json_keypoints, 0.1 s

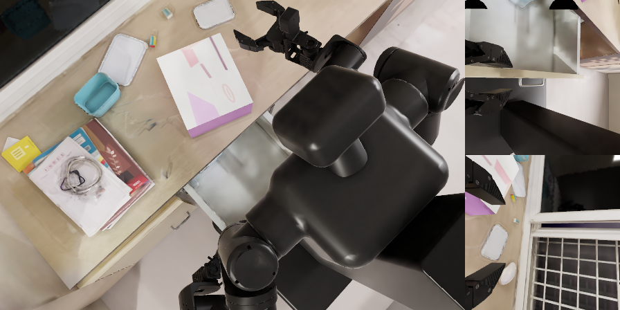R 476 -233 367, 95 14 -28, 15 -99 2, 108. L -8 178 162, 1 -71 -70, -100 0 -1, 44. Camera 63 207 1296, 13 -13 -98, -70 -72 0
{"right": {"points": [362.0, -249.7, 400.9, 466.1, -169.7, 365.9, 485.7, -296.0, 368.6]}, "left": {"points": [-8.3, 263.1, 246.4, -39.9, 177.9, 161.6, 24.6, 178.0, 162.0]}}

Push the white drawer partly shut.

{"left": {"points": [-27.9, 263.1, 244.5, -51.2, 178.0, 159.7, -3.6, 178.2, 159.8]}}
